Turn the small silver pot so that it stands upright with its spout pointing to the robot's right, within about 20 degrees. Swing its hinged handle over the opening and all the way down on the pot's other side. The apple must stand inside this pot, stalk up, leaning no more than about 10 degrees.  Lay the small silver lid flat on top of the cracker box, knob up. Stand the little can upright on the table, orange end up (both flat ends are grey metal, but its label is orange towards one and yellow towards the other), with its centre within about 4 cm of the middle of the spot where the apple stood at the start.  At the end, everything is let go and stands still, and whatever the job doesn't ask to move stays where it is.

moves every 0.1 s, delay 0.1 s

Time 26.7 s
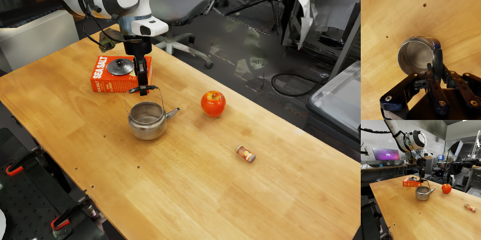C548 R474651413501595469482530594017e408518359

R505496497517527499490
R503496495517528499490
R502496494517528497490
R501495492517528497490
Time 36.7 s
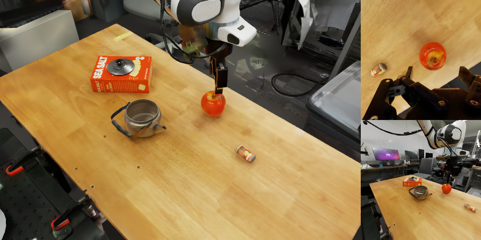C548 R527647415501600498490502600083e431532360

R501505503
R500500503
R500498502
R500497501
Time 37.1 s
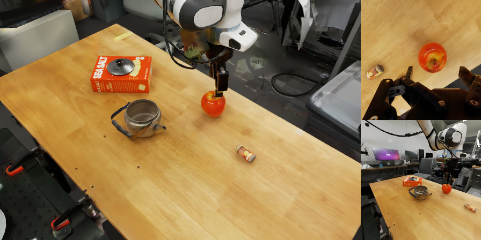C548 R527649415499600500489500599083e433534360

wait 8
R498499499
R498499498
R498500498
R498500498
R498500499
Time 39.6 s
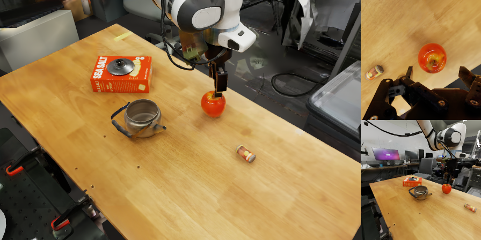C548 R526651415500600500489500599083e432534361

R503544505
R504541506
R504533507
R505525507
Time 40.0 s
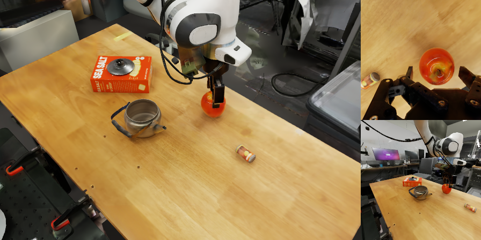C548 R526661414500600499490501599083e434538363

R506516508
R507510508
R507507508
R507506507
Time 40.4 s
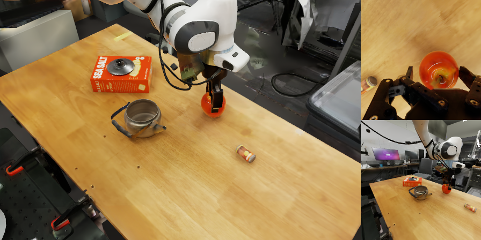C548 R525665414501600498490502599083e435540364

R507507507
R506507506
R504506504501499501460
R502504502500499501460
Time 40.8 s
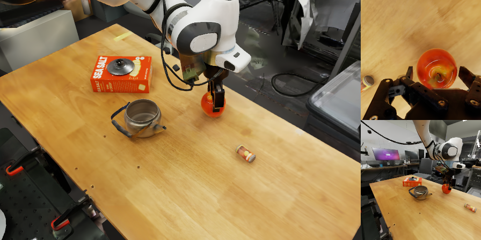C548 R527666416501600500490500600081e436541364

R500501501500499501460
R498499500500499501460
R497500499499499501460
R497500498499500501460
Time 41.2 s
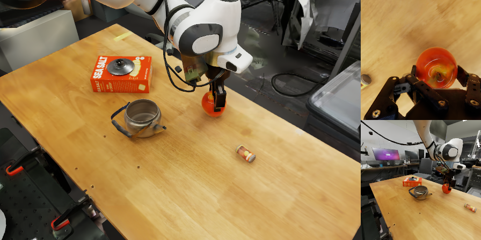C548 R528667417501600500489500599069e437543364

R497500498499500501460
R497500498
R498500498
R498500498
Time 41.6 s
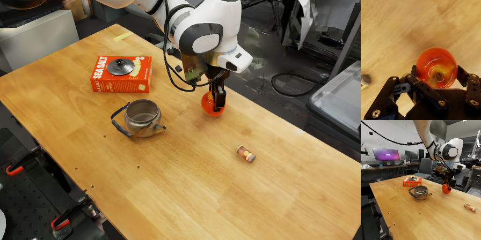C548 R528666417500600500489500599069e437543364

R498500498
R498487498500496500490
R499473498500491500490
R497452498500484500490
R496433498500479499490
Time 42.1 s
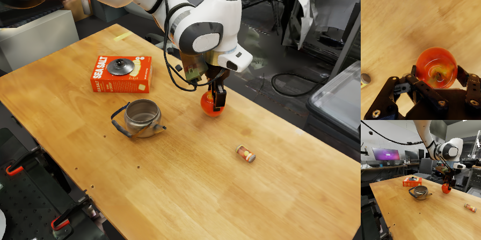C548 R527665417499600500484500599069e436541363

R485429494500475499490
R473433489500474499490
R459453484500475499490
R449471481499478499490
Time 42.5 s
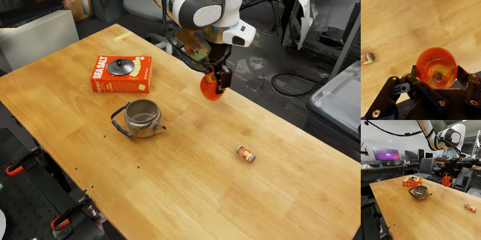C548 R526650418499600500465499594069e433534360

R445483480499480499490
R444488480500481498490
R446490481501481497490
R446489481501481496490
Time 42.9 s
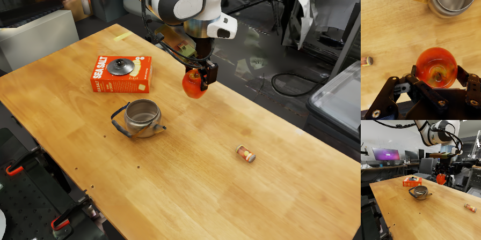C548 R510644414496600499444499583069e426523354

R460489484501486496490
R460488484502486495490
R459488485502485495490
R454489483502483495490
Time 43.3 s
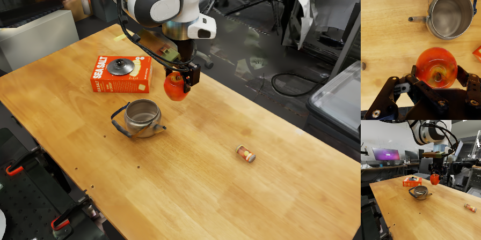C548 R498644411496600498432498574069e419516349

R463489486502487496490
R464488487502487496490
R469488488502488496490
R471489489502488495490
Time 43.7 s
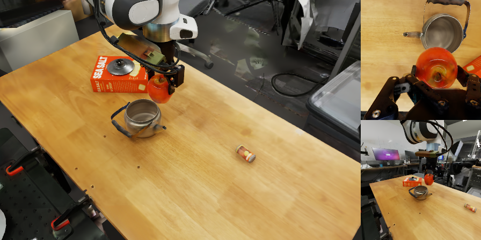C548 R486643408496600498423498564069e414511344

R474490490502489495490
R479491492503491495490
R483491493503493496490
R486491494503494496490
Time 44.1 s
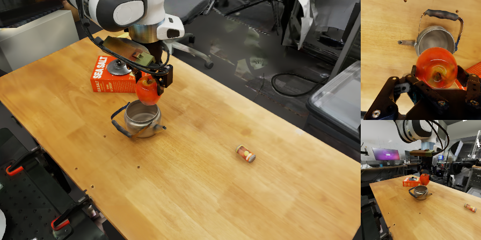C548 R479642405496600498418498557069e410508340

R489491495502495496490
R490492496502495495490
R490492497502495495490
R490492497502495495490
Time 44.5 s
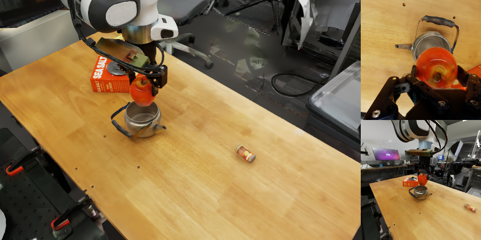C548 R475642404496600498416498554069e409507338

R492492497503495496490
R495492498503496496490
R498492499503497496490
R500493500503498496490
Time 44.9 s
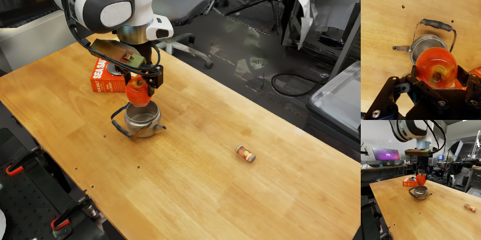C548 R473642403496600498414498551069e407506337

R500493500503499496490
R501493500503499496490
R500494500502499496490
R499495499501499497490
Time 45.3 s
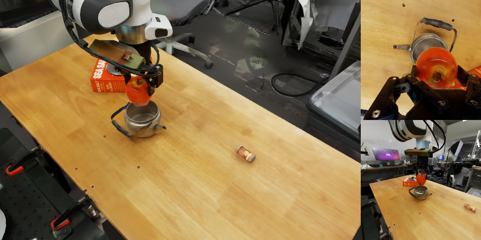C548 R473641404498600499413499550069e407506336

R499497499
hold
hold
R501501501
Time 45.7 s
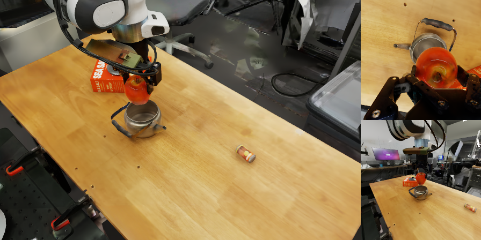C548 R472640403500600500412500548069e405505334

R502502501
R502502501
R502502501
R502502501
R501502501
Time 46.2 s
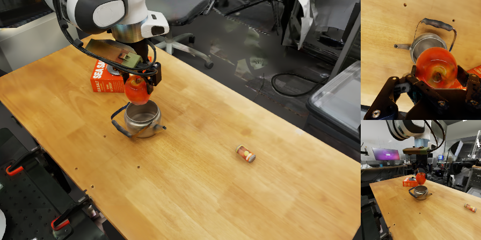C548 R472640403500600500413500549069e405505334

R501502501
R501502501
R502501501
R502501501
R502501501
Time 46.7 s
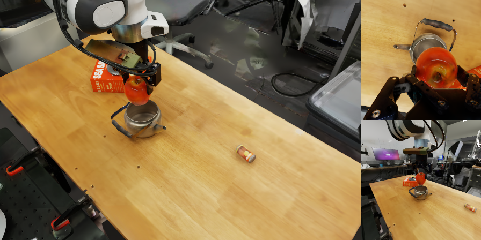C548 R472640403500600500413500549069e405505334

R502500501
R502500501
hold
hold
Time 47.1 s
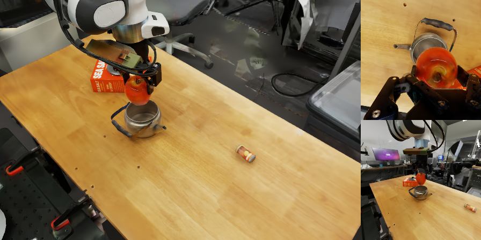C548 R473640403500600500413500549069e406505335

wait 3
R500511500
R500523500
R499534500
R498539499
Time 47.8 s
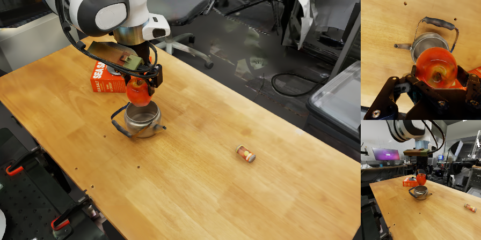C548 R473643403501600500413501550069e407506337

R497537499
R496531500
R495524501
R495518503
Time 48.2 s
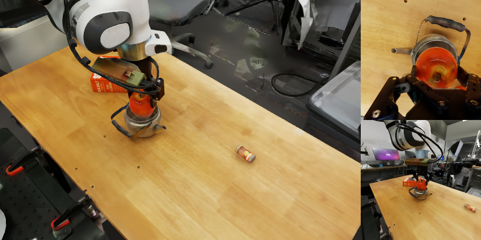C548 R474653402502600498413502550069e411509343

R494514503
R494511504502499502490
R494510504502499502490
R495510504502499502490
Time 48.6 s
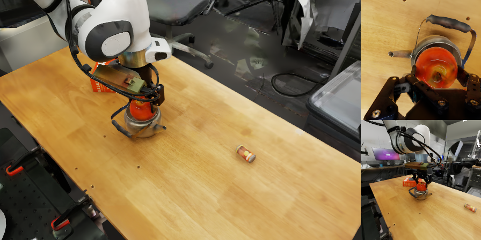C548 R474658402502600498414503550069e413511345

R496510504503499502490
R496508504503499502490
R496506504502499502490
R496503503502499502490
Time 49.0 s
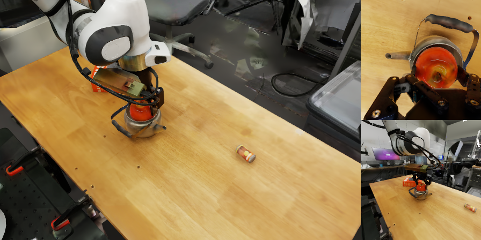C548 R474660402501600498414502550069e413512347

R497501503502499502490
R497500503502499502490
R497500503502499502490
R497500503
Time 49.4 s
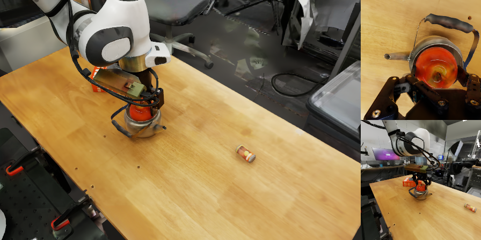C548 R473661403501600498414502550069e414513347

R498500501502499501514
R499500500501499500513
R500500499501500500513
R500500499500500500509
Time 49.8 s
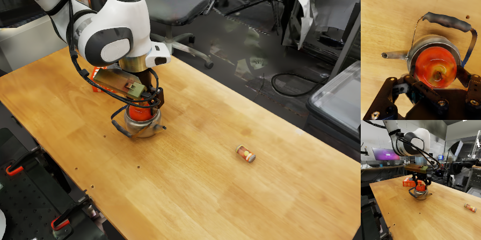C548 R473661403500600500413500550077e414513347

hold
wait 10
R499488499
R500475499
R509468495502496500500
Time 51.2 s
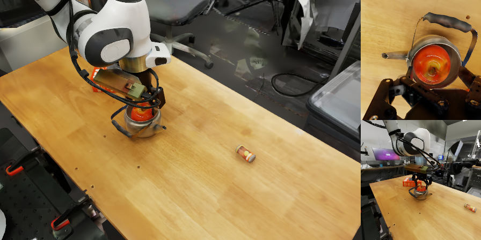C548 R473660403500600500413500550082e414512346

R518463490504493500500
R530470482506488501500
R538480477507486502500
R536488478507486502500
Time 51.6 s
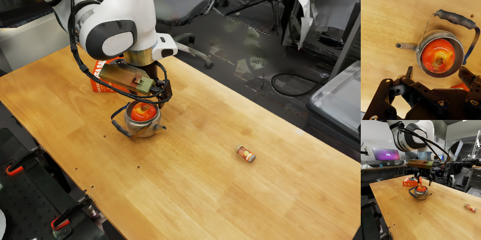C548 R479653402501600505410499543082e413510342

R537494481508484502500
R538496486509483502500
R536498489509484503500
R540501490509484503500
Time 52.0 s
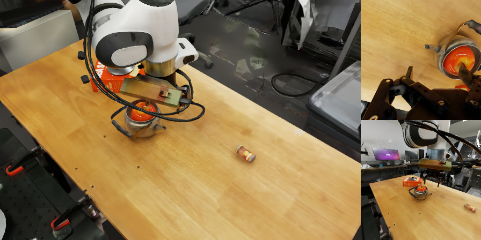C548 R491651394500599513404496528082e417510338

R542503490509483503500
R541504492509484503500
R543505491509484502500
R544505491510483502500
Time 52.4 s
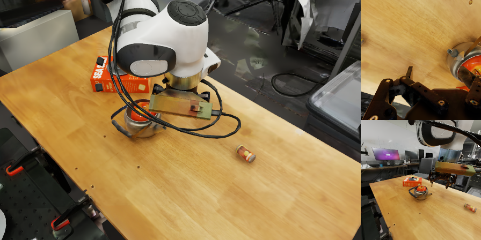C548 R502651388496598521401493513082e424512335

R542505493510484502500
R543505492510483503500
R545505492511483503500
R544504494511484502500
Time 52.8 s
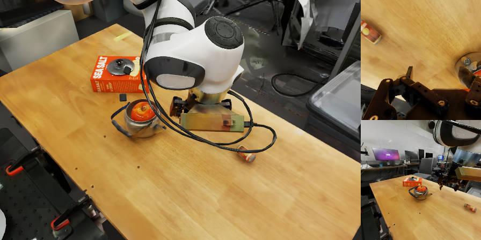C548 R513652383491596528400492496082e432517333

R546505493511484502500
R547505492511483502500
R544505493511484502500
R547505492511484502500
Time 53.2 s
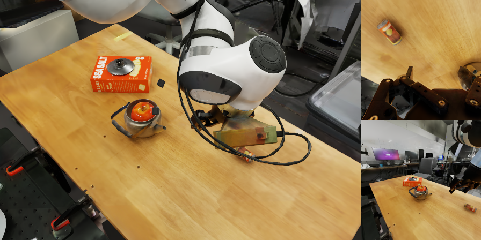C548 R525653378486593534402492480082e441523330

R548506490512483502500
R546505491511484502500
R545507490510484502500
R541508491509484502500
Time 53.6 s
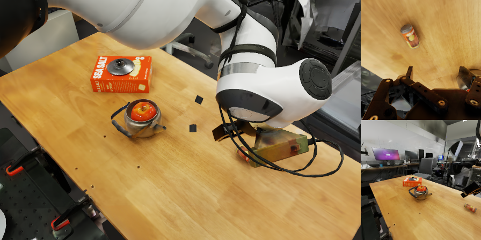C548 R537654373479589541407495465082e451533326

R537509492508485502500
R532509492506487501500
R524507495504491501500
R517509496503492501471
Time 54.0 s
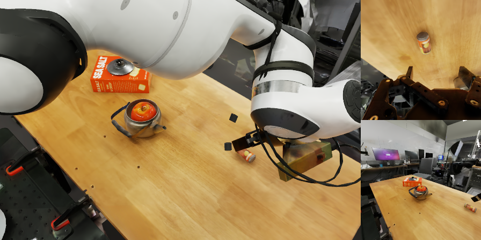C548 R546655371473585545412497453082e458544323

R511510498503492501471
R508511498502492501473
R507511497502492501483
R506511496502493501491
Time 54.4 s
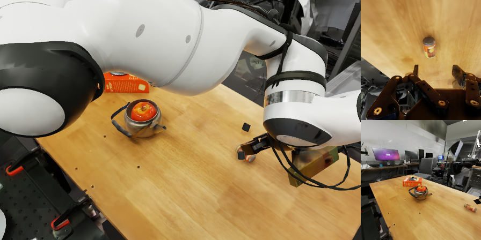C548 R549658370471584547415499448058e462551322

R506510496502493501500
R505510496502493501500
R504507496502494501500
R504504496501496501500
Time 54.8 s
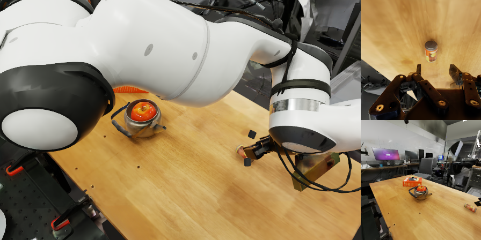C548 R550661370468582547417500444053e464556321

R503502496500497501500
R501500497
R500500497
R499500497
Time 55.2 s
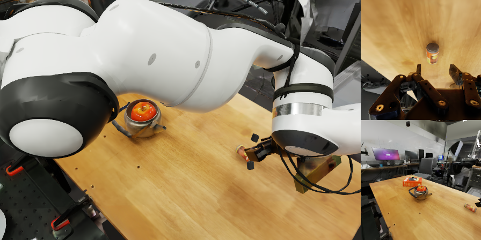C548 R551662370468582548418501443053e464558321

R500500497
R500501498
R501501499
hold
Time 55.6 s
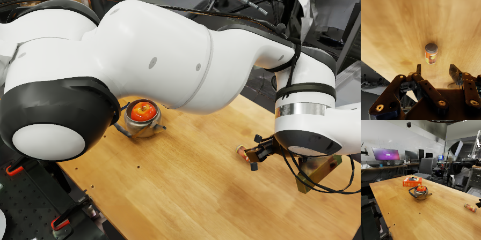C548 R551662369466582547419500441053e465559321

hold
hold
hold
hold
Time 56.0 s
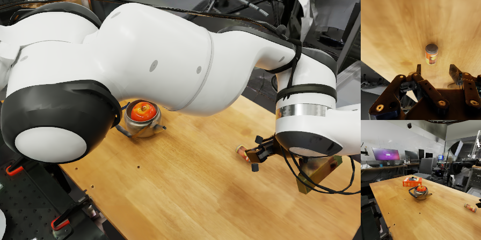C548 R551662369466582547419500441053e465561321

hold
R497511504500496500500
R495523508500492500500
R494532511500492500500
R495538513500494500500
R496534511500497499500
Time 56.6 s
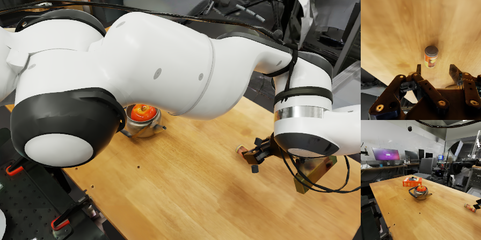C548 R549667371463582545422499437053e466564321

R498527508
R502516505
R505508503500499497500
R506503502500499497500
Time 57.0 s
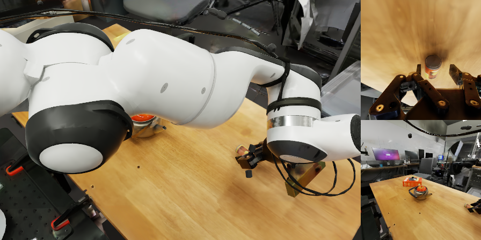C548 R546675373461581544423497436053e467569323

R506502502500499497500
R505503502500499497500
R504503502
R503504502500499498460
